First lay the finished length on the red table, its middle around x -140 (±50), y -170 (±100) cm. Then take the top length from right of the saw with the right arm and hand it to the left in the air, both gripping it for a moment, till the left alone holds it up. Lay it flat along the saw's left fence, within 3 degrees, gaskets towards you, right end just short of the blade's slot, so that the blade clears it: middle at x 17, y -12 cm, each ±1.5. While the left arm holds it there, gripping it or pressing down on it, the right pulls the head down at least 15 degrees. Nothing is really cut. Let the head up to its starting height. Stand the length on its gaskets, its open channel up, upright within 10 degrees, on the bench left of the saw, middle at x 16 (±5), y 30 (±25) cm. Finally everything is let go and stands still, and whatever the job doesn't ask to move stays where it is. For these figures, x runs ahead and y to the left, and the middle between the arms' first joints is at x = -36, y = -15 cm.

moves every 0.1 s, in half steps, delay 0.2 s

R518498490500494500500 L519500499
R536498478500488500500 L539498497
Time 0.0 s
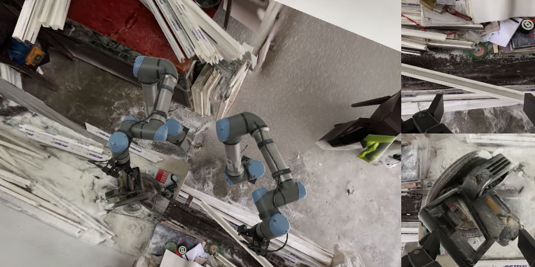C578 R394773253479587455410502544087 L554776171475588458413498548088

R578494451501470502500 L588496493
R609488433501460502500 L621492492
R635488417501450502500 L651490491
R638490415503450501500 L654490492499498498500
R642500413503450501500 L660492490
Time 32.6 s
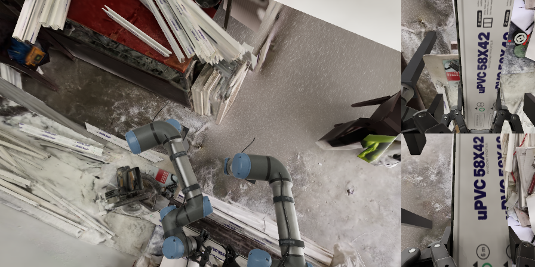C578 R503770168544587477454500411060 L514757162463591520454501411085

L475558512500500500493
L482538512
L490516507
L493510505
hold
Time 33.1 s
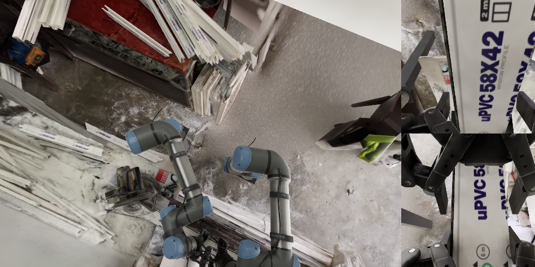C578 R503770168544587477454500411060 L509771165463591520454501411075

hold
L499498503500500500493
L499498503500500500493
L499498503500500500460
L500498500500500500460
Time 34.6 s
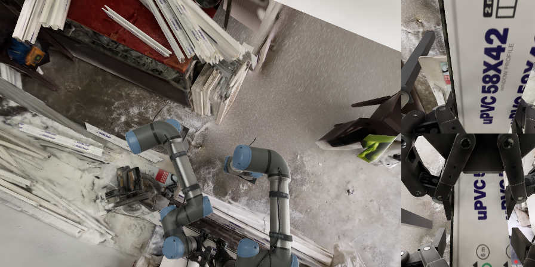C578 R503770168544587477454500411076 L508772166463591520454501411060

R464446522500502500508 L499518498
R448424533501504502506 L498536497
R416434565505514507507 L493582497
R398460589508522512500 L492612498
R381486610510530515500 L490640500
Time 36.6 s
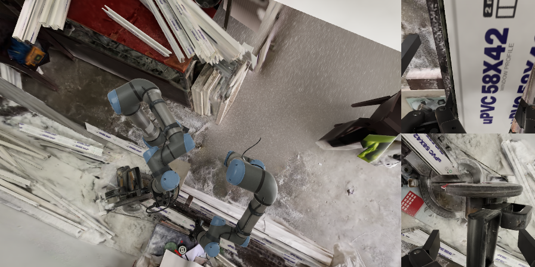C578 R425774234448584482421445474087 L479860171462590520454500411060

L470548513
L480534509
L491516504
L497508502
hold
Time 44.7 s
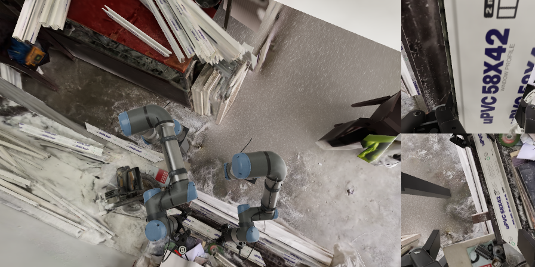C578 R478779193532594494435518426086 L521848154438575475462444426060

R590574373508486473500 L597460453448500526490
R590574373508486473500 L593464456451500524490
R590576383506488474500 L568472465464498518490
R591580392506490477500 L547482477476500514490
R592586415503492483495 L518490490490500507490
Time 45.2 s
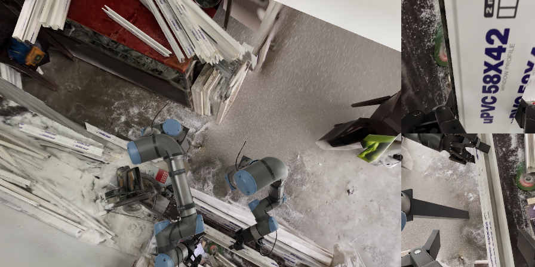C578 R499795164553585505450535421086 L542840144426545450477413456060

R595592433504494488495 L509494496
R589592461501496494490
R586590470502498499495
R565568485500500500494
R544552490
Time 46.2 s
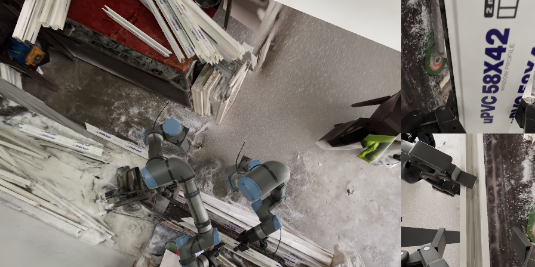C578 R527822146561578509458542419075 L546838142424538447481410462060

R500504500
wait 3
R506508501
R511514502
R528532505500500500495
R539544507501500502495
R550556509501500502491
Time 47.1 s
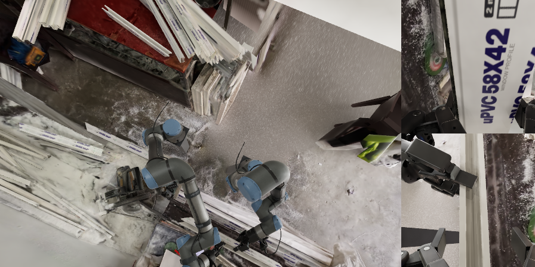C578 R528824146561578509458542420075 L546838142424538447481409462060

R552558508
R539546507500500500494
R525530505
R509514503
R507510503
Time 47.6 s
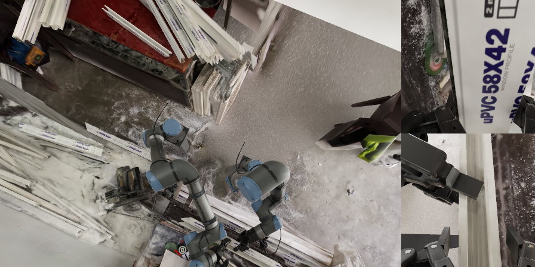C578 R538835148561579510458542420065 L546838142424538447481409462060

R503504501500500500493
R503502501500500500493
R500502500500500500488
R500500500500500500493
R500500500500500500460
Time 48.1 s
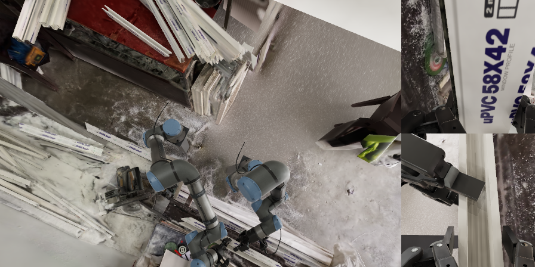C578 R539836148561579510458542420057 L546838142424538447481409462060

R500500500500500500460
R500500500500500500460
R500498500500500500460
R500498500500500500460
R500498500500500500460
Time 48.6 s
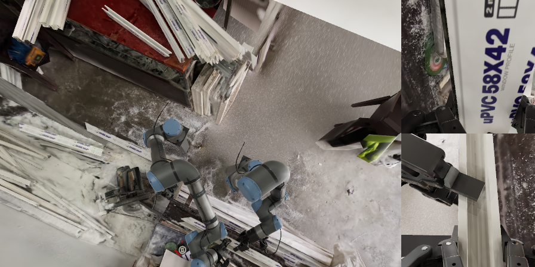C578 R539836148561579510458542420043 L546838142424538447481409462060

R500500500 L500500500500500500514
hold
L500500500500500500517
L500502500500500500513
L509498506500500500505
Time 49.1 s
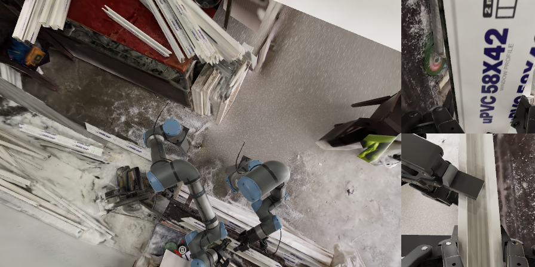C578 R539836148561579510458542420043 L546838142424538447481409462065

L515494511
L536482524502500499507
L549474532502500499505
R499510496492500503490 L566454530508500494508
R499522491486500507490 L571444522514500493500
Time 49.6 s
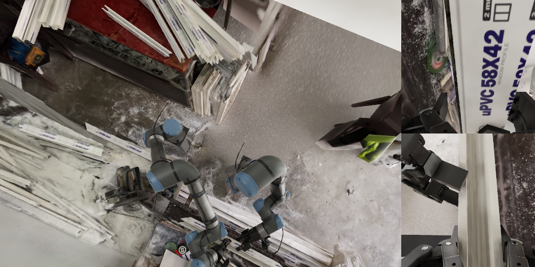C578 R539837148561579510458542420043 L550836145424538447481410462082

R498550482470500516490 L573428508523500487500
R496566473457500522490 L573426501527500486500
R495584472451500524490 L573420494530500484500
R496584473455500523490 L574422495530500484500
R499582481471500515490 L572424495530500484500
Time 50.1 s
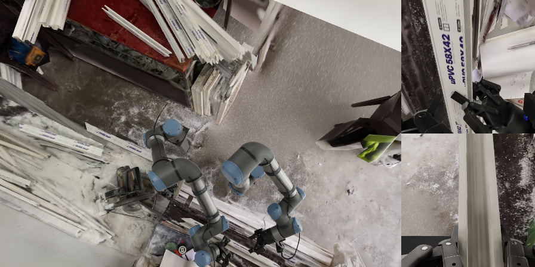C578 R539847144552585493455520413043 L567821148428552454474418449087

R499582488482500510490 L570428496529500485500
R499576496494500502490 L551446497522500490500
R500564500 L535464498515500494500
R500542500 L514486500508500497500
R497528499 L507496500
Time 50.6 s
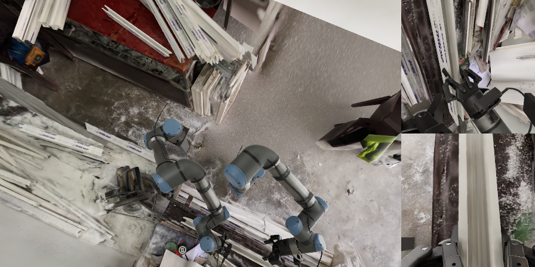C578 R538866141544587477454500411043 L581805146435568466466434433087

R499514498
R497510499
R498506501500500500523
R498504501500500500523
R498502501501500502523
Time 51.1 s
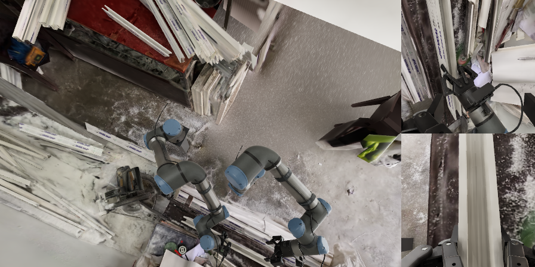C578 R538871141545586477454500411043 L583804146435569468465436432087

R497502499501500502516
hold
hold
hold
R497486502
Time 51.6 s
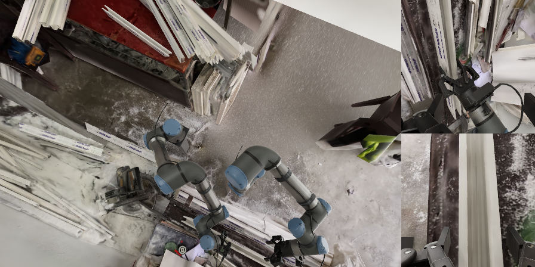C578 R538871141544587477454500411066 L583804146435569468465436432087

R492472503
R482434510500500500511
R473406514500500500511
R466384528500500500515
R462382536500500500505
R455384548500500500509
R453388552
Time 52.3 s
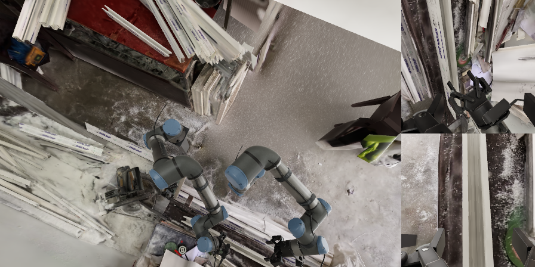C578 R533854145544587477454500411080 L583804146435569468465436432087

R463416542500500500505
R474442530
R489474512
R495488506
hold
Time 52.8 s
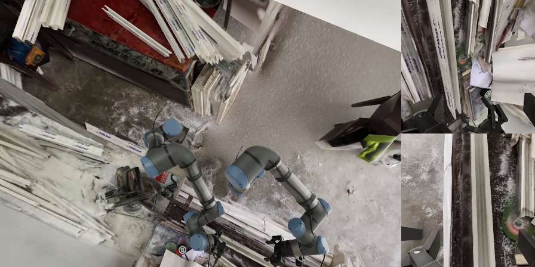C578 R526834153544587477454500411087 L583804146435569468465436432087

hold
hold
hold
hold
hold
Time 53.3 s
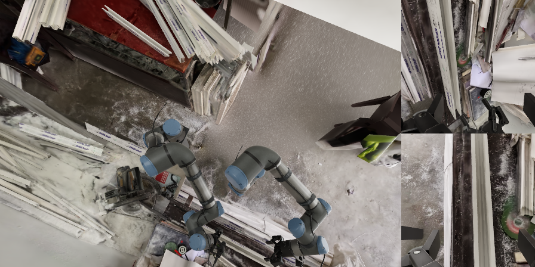C578 R525834154544587477454500411087 L583804146435569468465436432087

hold
hold
hold
hold
hold
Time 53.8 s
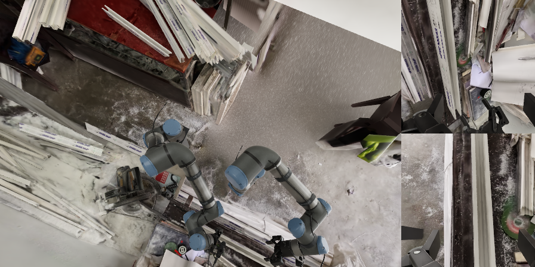C578 R525834154544587477454500411087 L583804146435569468465436432087

hold
hold
hold
hold
hold
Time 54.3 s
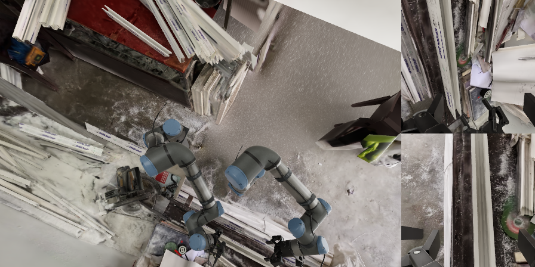C578 R525833154544587477454500411087 L583804146435569468465436432087

done
